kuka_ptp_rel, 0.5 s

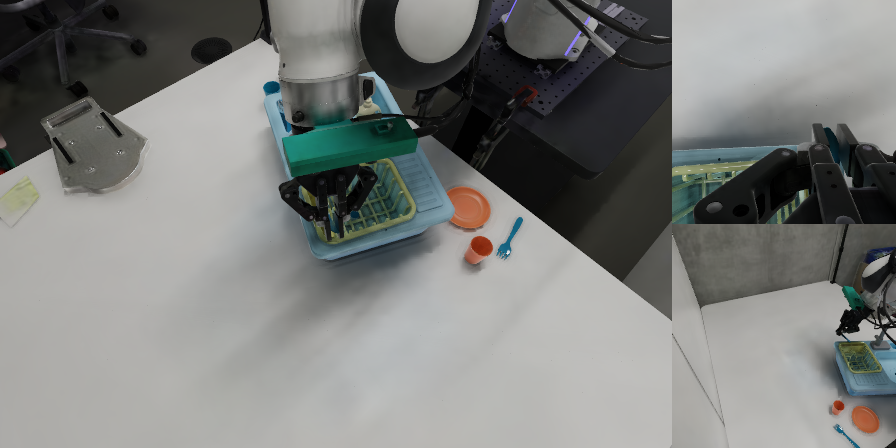R joints -7 33 9 -113 44 154 79, 658 57 187, 24 39 -89, 89 -46 4, 14. Camera 818 228 657, -32 -33 -89, -73 68 1

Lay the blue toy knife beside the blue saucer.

PTP_REL {A1 -12.85, A2 -8.16, A3 8.52, A4 -3.69, A5 -0.58, A6 -3.60, A7 0.38}
GRIP(0.1)
